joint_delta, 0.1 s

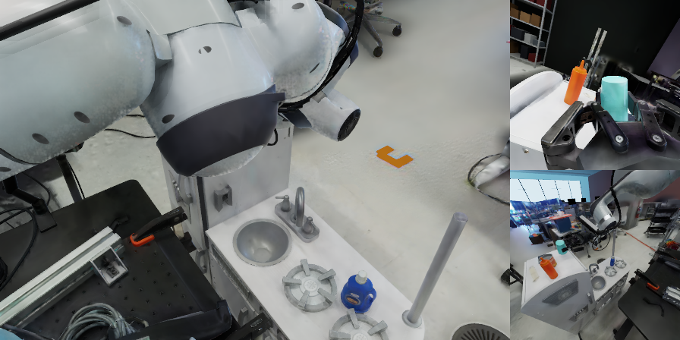R joints -17 71 42 -82 59 118 22, 631 402 465, -11 99 -1, 93 10 36, 44. Camera 190 -365 924, 40 62 -67, 84 -54 0

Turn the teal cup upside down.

R521518476525507480623460
